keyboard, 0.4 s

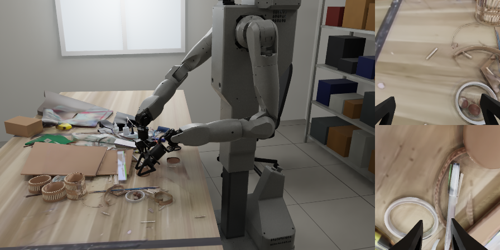R -245 819 1770, 0 100 2, -78 1 -63, 29. L -216 717 1374, -72 63 -29, -24 18 96, 89. Base. Camera 890, 0 34 94, 100 0 0

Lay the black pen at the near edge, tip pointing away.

R> a22 r2 s4 k1 e2
